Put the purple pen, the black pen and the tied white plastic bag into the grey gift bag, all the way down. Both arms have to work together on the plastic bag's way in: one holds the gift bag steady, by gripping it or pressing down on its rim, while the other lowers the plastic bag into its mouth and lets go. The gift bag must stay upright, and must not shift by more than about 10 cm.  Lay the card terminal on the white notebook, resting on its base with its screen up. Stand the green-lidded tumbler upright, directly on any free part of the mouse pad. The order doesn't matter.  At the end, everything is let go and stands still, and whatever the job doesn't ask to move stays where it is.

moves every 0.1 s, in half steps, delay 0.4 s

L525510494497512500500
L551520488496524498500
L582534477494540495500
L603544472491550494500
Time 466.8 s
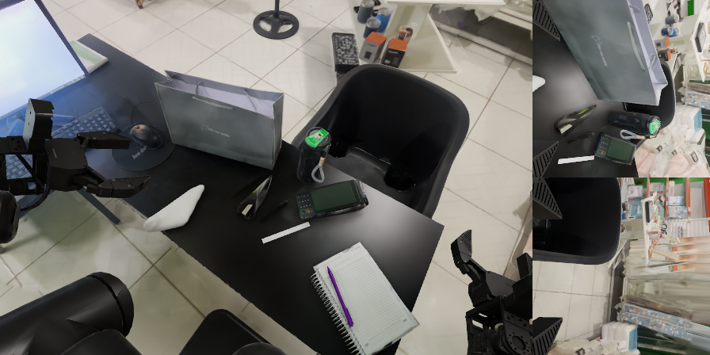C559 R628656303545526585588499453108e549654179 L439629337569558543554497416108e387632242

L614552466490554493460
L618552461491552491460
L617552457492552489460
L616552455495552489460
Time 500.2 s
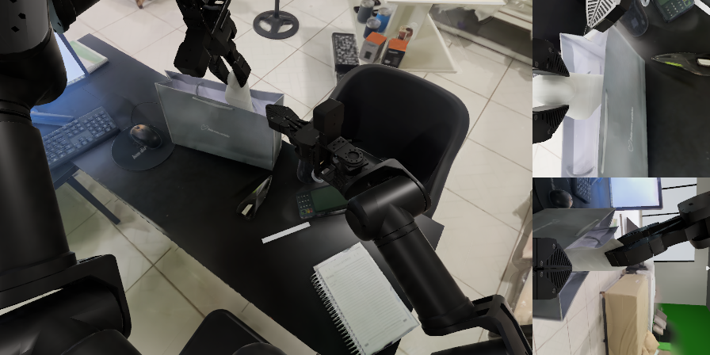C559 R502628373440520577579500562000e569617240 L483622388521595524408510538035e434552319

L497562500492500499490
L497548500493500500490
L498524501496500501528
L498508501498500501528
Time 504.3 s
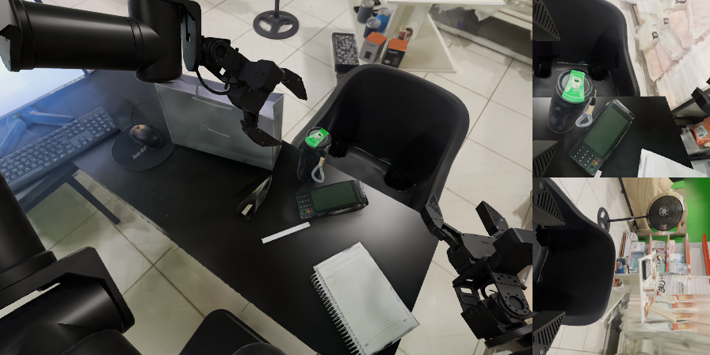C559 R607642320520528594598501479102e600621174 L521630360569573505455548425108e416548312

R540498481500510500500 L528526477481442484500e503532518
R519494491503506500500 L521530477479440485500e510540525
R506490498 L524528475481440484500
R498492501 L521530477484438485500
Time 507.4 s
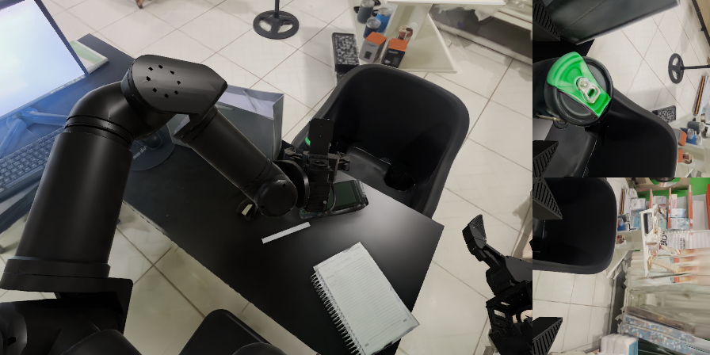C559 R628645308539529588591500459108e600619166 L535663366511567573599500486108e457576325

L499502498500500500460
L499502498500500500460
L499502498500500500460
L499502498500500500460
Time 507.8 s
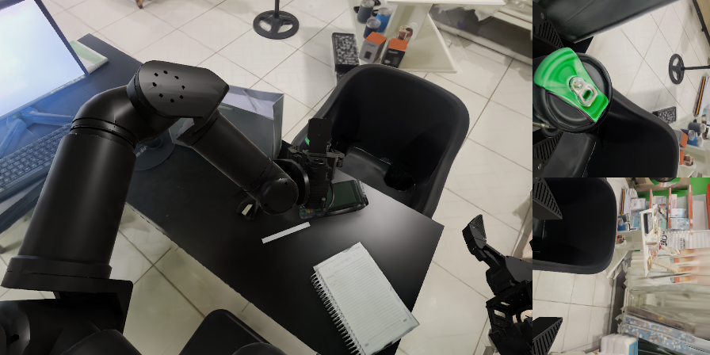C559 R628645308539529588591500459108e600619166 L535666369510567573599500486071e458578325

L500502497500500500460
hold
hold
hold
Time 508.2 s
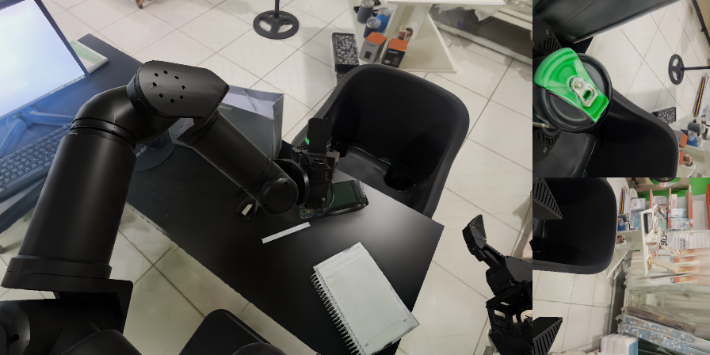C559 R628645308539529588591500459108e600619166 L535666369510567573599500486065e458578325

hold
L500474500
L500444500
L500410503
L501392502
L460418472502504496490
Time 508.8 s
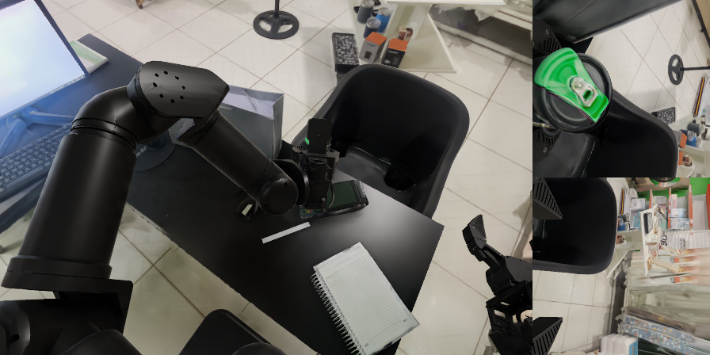C559 R628645308539529588591500459108e600619166 L535666368510568573599501486065e456576325

L418448446502506496490
L381486438
L375496447
L366502469500494500490
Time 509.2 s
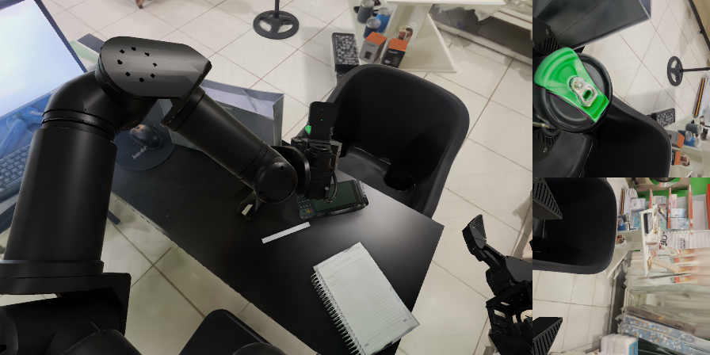C559 R628645308539529588591500459108e600619166 L532649366511567573599500485065e447569324

L364504483500490500490e380504468
L374502497502488499490e383508459
L386502506500486497490
L409500514499488498490
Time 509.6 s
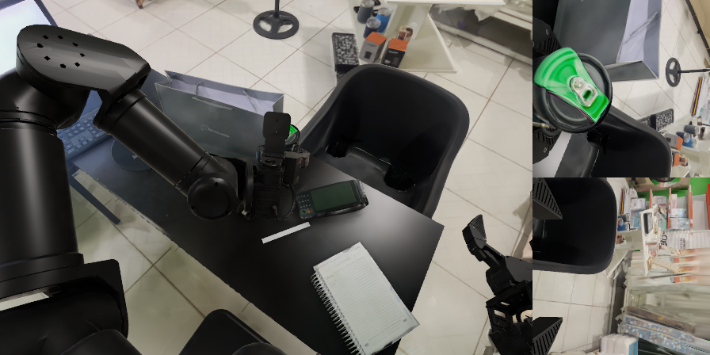C559 R628645308539529588591500459108e600619166 L505648355511567573599501484065e425567321

L429498515502490499490
L438490520503490498490
L435496520502490499490
L411494530503484498490
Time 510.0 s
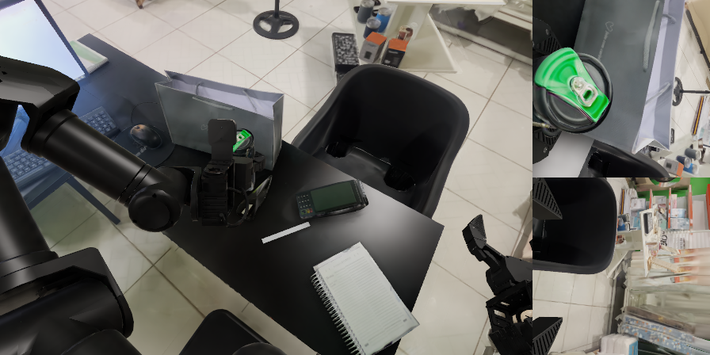C559 R628645308539529588591500459108e600619166 L484651355505568573600501492065e406569315

L385496536502480499490
L367498545501476502490
L365496549503476500490
L364498555503474500490
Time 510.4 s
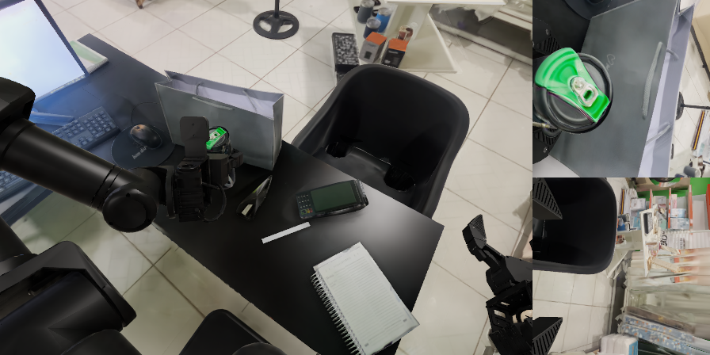C559 R628645308539529588591500459108e600619166 L467651359500568574600500500065e396564306

L362496558504472502490
L366496561506474501490
L366498561506474501490
L368502559503474500490
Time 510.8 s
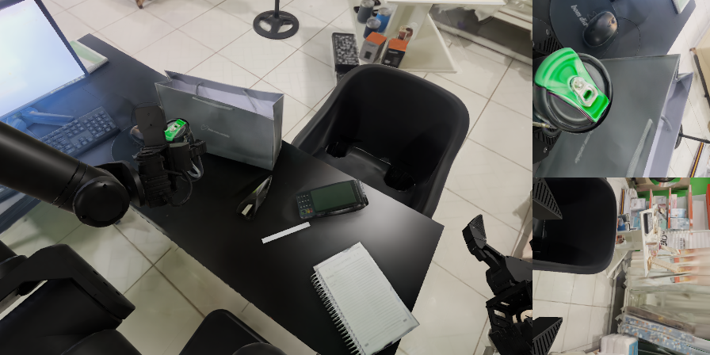C559 R628645308539529588591500459108e600619166 L444653365490569572599500514065e395552300

L372502559503474500490
L390504553506478501490
L409510544506482501490
L438518530503488500490
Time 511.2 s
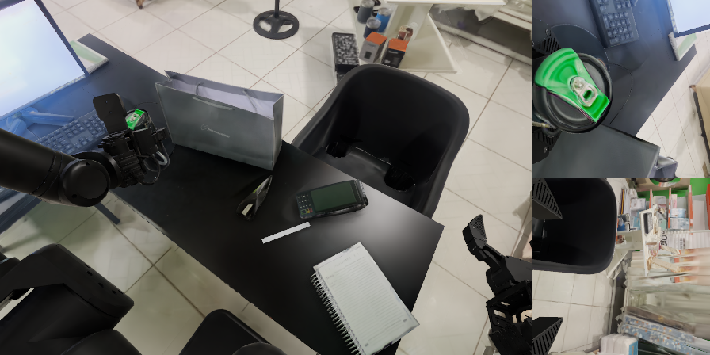C559 R628645308539529588591500459108e600619166 L414655377475569568594500535065e393549295

L458518523503492500490
L481518514
L491514509
L499510508
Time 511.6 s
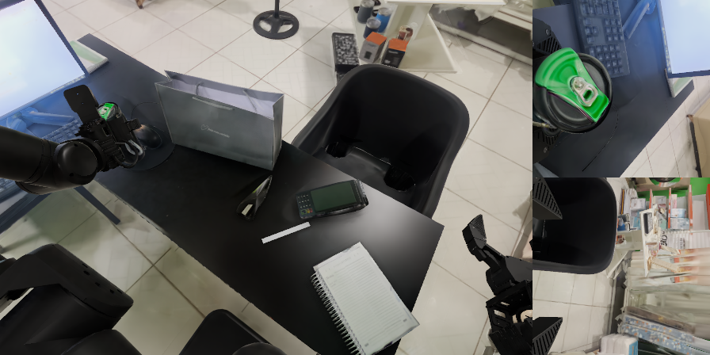C559 R628645308539529588591500459108e600619166 L395659384465568565589500547065e391552295

L499508508
L499506508
L498504511
L500498510
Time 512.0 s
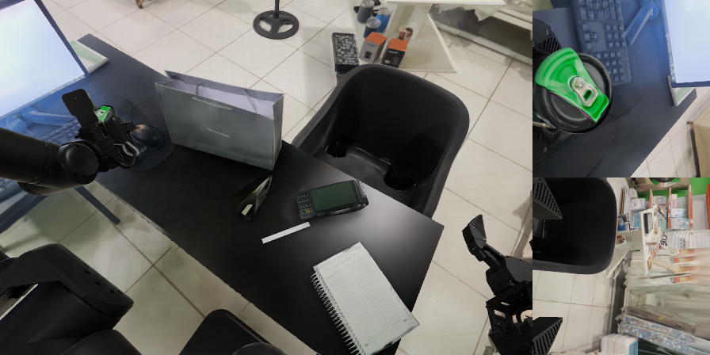C559 R628645308539529588591500459108e600619166 L393663385465568564588501548065e390555297

L500494510
L501494509
L503494508
L502494506
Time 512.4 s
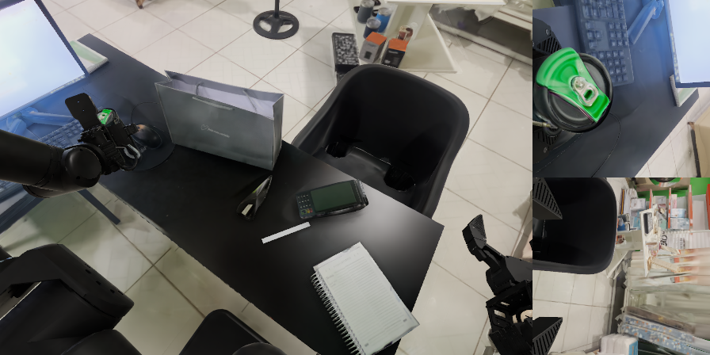C559 R628645308539529588591500459108e600619166 L392665385464568564588501548065e390558297

L502494506
L502496506
L501496504
L500496503
L500498503
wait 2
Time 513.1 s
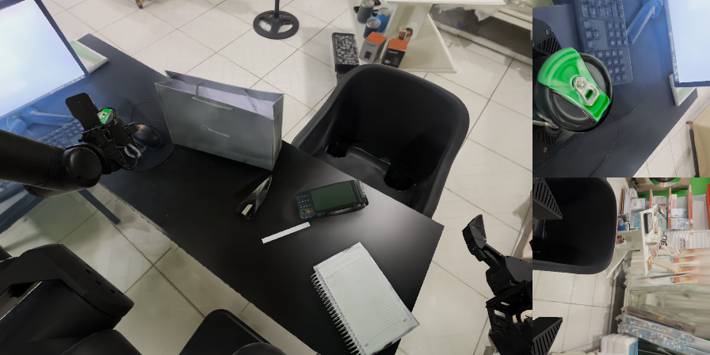C559 R628645308539529588591500459108e600619166 L393665386464567565588500548065e390558298

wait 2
L500502500
L500506500
L500504500500500500540
L499502498500498500540
L499502498498498501539
L499506496497500500523
L498508494497500500509
L496506495
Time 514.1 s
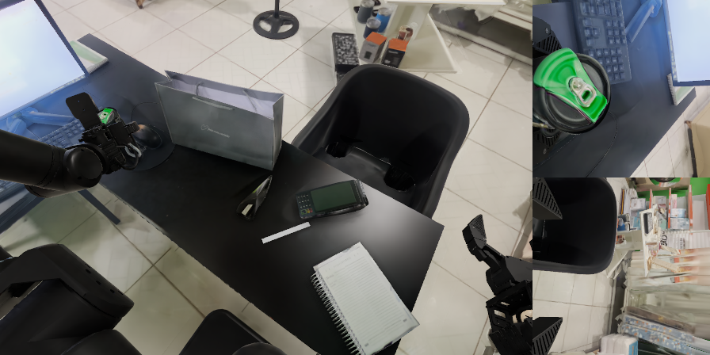C559 R628645308539529588591500459108e600619166 L393665387464567566588499548076e390559298

L500504497
hold
hold
L509480481
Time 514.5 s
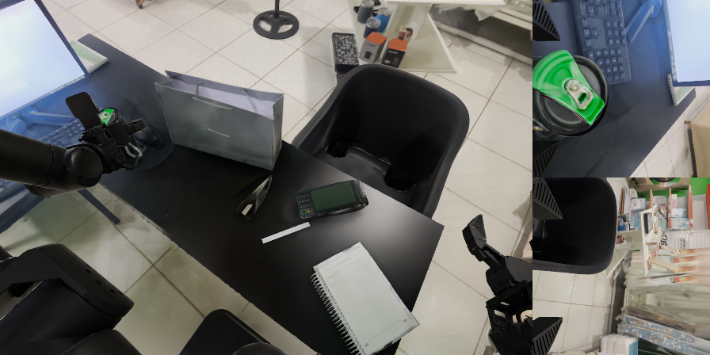C559 R628645308539529588591500459108e600619166 L393665386464567565588500548108e390558298

L518458464
L531442450
L536442441
L560460446494510502500
L581476456486520505500
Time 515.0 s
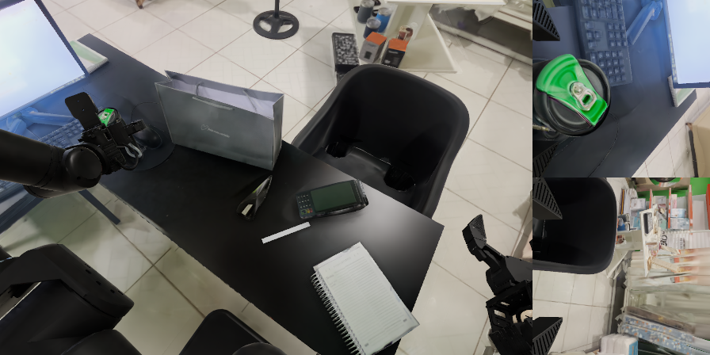C559 R628645308539529588591500459108e600619166 L393663384464567565587500549108e390556297

L611498466480534507500
L629512473477542509500
L633522472474546509500
L634518474476548508500
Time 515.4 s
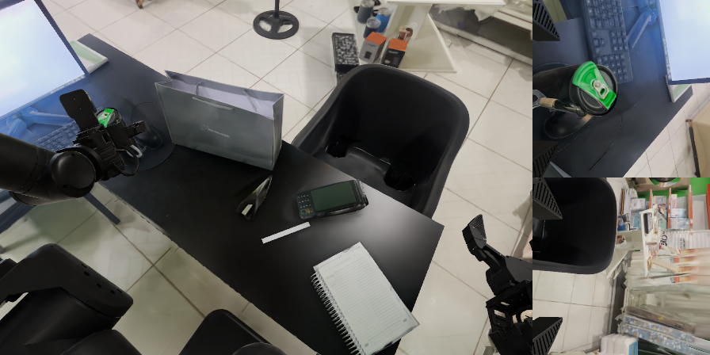C559 R628645308539529588591500459108e600619166 L402653374465569564589503545108e393545293

L632516473478548506500
L633514475479548505500
L632514473480546503500
L632514471480546503500e524516532
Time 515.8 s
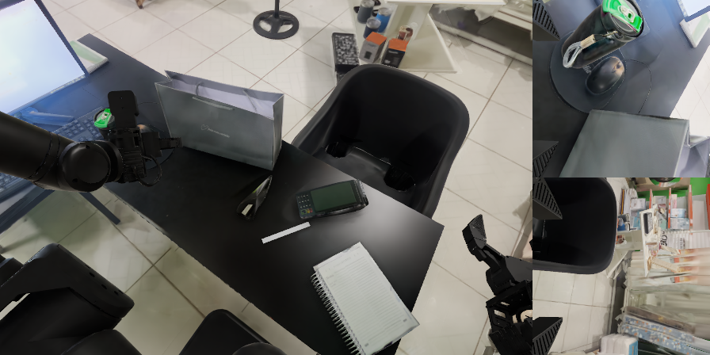C559 R628645308539529588591500459108e600619166 L428656367479578559598514515108e399540294

L631514469481548501500e528520539
L632512471483548500500
L632512471483548500500
L632512471483548500500
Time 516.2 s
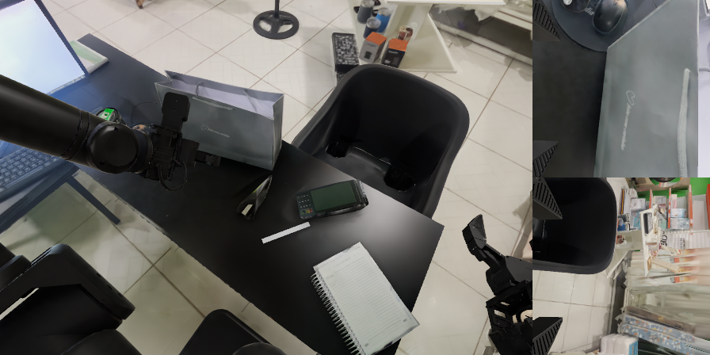C559 R628645308539529588591500459108e600619166 L457661359497588547595517474108e406540301

L630512472484546502500
L630514472486546501500e595514542
L632516471486546501500e598520535
L633516472487546499500
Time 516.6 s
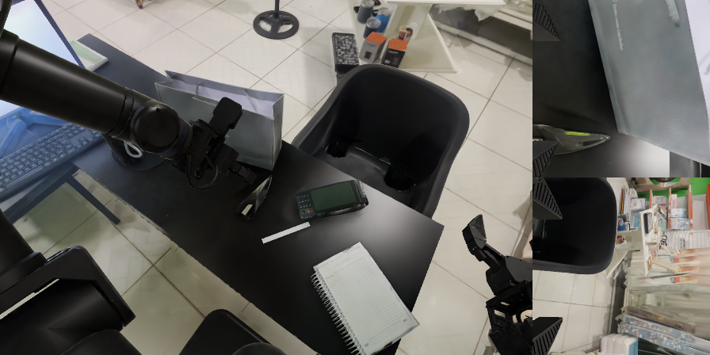C559 R628645308539529588591500459108e600619166 L484664352511594533580511441108e418543309

L636514475489546498500
L631516476489544498500
L624518484492542499500
L618520486494538499500
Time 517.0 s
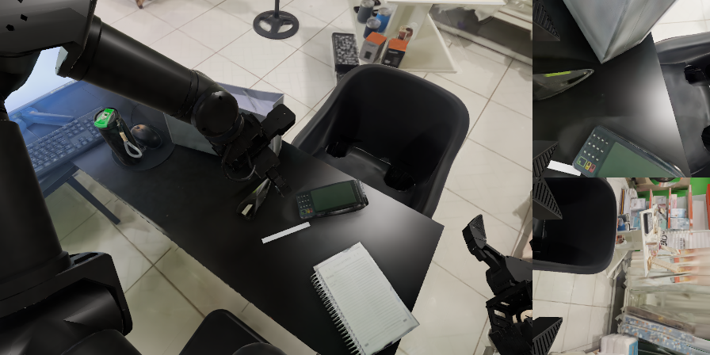C559 R628645308539529588591500459108e600619166 L511667345520596517556504417108e438545315

L599520490496530498500e582548500
L582520494496524498500e563552501
L555520497497516500500
L540520498499510498500
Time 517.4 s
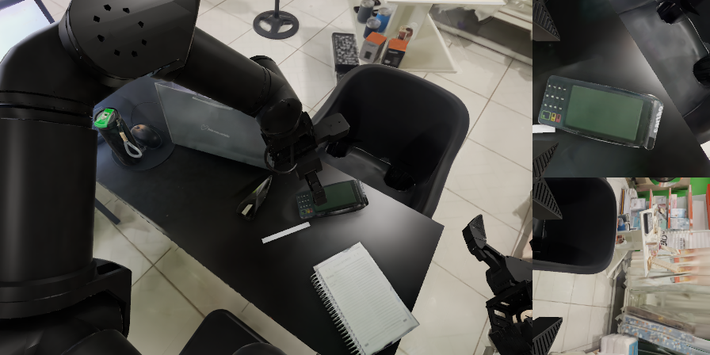C559 R628645308539529588591500459108e600619166 L533669341524597505531497405108e458549317

L517512500
L506504501
L503498500
L503498500
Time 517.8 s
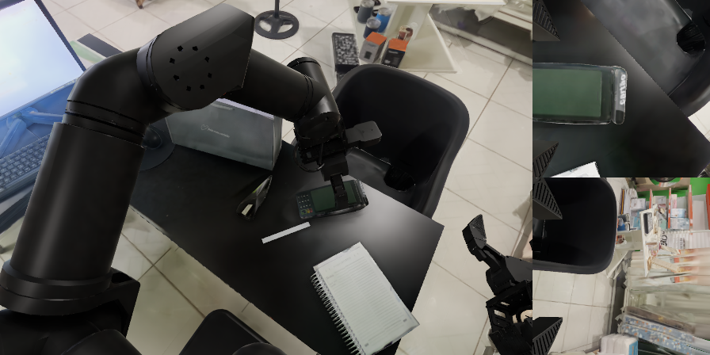C559 R628645308539529588591500459108e600619166 L548673340525597498516494401108e471557317

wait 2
L506520498
L511542495
L509562496500502503483
L510564500501502502483
L510556503500500500486e505560511
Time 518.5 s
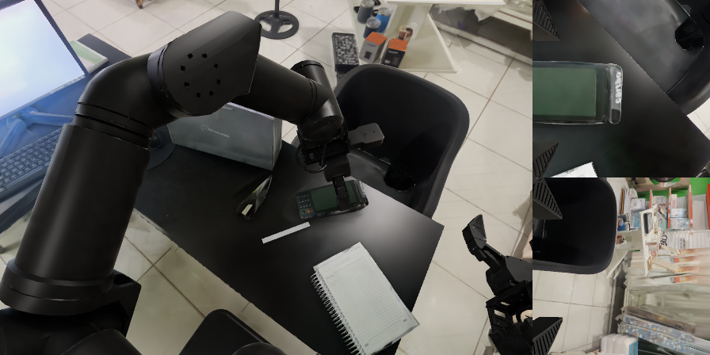C559 R628645308539529588591500459108e600619166 L549675340525597498515494401108e473560316

L507548502498500501493e500556510
L509532499
L504522499
L503516500
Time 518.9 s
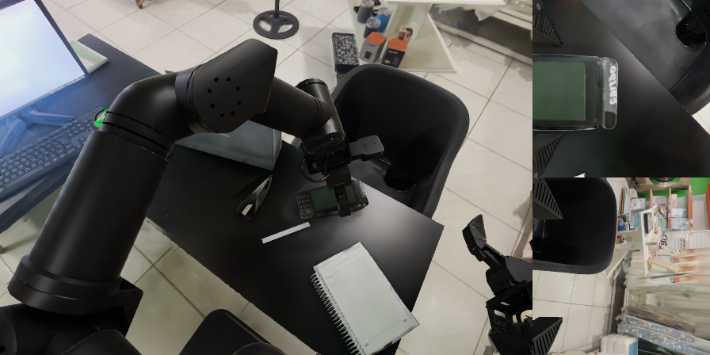C559 R628645308539529588591500459108e600619166 L552685339525597498513495401095e477567317

L502514499
L500510497500500500478e494516505
L499504498500500500478e492512506
L499502498500498500482
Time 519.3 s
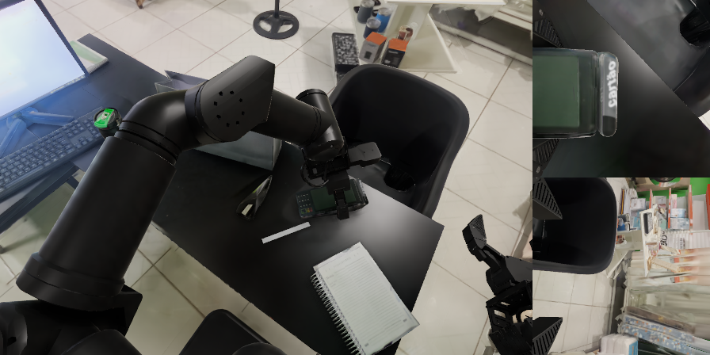C559 R628645308539529588591500459108e600619166 L553691340525597498514494401091e478574318

L498504497498500501483
L498504497498500501483
L496504498
L496504498
